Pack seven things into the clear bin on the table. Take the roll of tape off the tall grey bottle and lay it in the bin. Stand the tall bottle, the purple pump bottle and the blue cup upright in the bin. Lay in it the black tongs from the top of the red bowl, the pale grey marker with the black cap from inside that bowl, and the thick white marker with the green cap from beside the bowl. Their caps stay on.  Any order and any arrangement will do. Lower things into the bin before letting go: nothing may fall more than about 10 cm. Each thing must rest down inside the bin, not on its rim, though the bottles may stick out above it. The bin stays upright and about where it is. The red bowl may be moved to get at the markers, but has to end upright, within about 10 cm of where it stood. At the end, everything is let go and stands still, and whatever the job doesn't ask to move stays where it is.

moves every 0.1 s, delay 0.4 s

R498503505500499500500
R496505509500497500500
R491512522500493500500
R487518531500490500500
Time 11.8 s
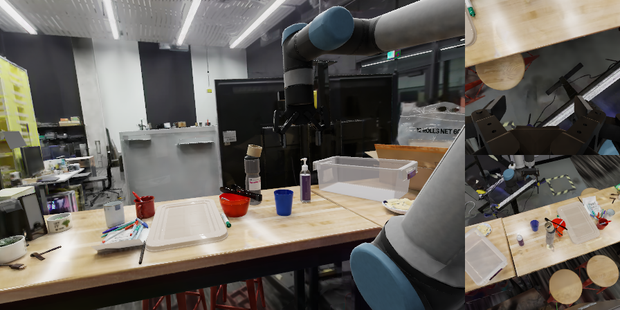C508 R547520405502600499600498495085

R482527546499485500495
R479531553499483501495
R476533559499481501485
R475533559500481501490
R475533559500481500481
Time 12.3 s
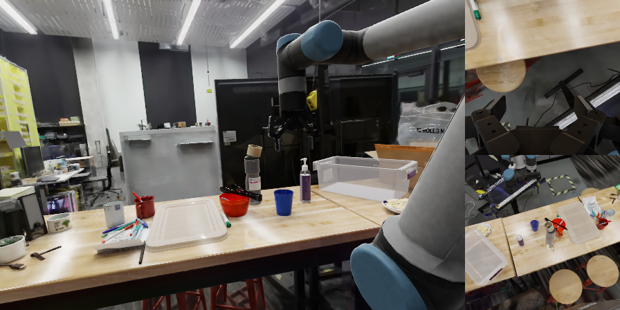C508 R543525414502600500600498504085

R475534559500481500490
R475534559500481500484
R475534559500480501492
R476532556500481501490
R477531553499483501500
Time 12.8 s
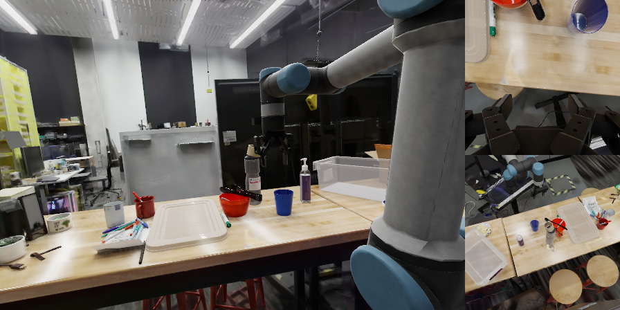C508 R533539440501600500595499532066

R481526543499486500500
R484522536499488500500
R489514522500492500500
R493510515500495500500
R497505505
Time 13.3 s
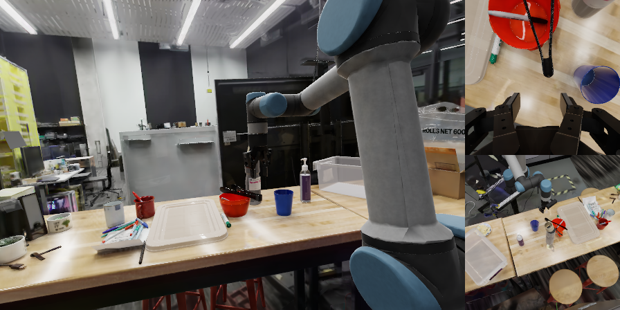C508 R523553466500600500582500557051

R498504502
R499502499
R499502499
R499502499
R499502499
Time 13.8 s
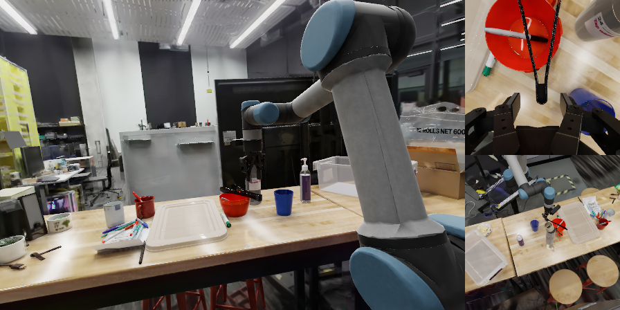C508 R519558475500600500576500565051

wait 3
R501507499
R503514498
R505528497500499500500
R506538496
R505540497
R504534498500499500500
R503524500
R503518500
